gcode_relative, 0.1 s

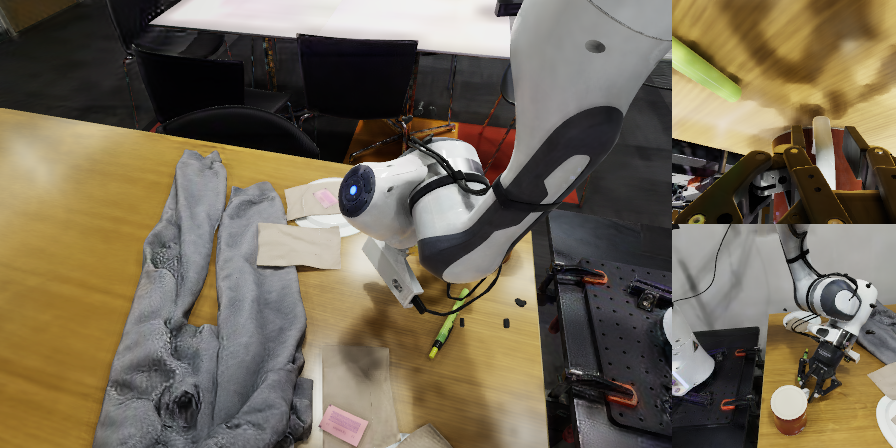R 369 -111 26, -52 -44 -73, 65 -76 0, 35. Camera 475 416 605, 17 -68 -72, -97 -24 0

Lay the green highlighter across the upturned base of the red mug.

G91 G1 X5.7 Y4.9 Z11.2 A0.8 B-0.6 C0.5 S34.6
